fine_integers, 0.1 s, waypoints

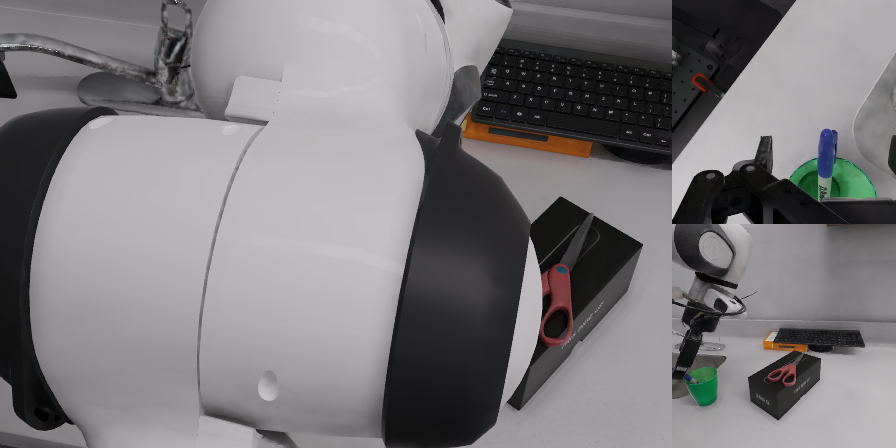R 384 79 111, -29 43 -85, 84 54 -2, 80. Camera -196 -78 885, 65 11 -75, 17 -99 0
38440,7883,11120,-12757,-23051,-3344,8046

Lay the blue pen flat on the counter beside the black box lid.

38437,7930,10582,-12962,-23299,-3434,3920
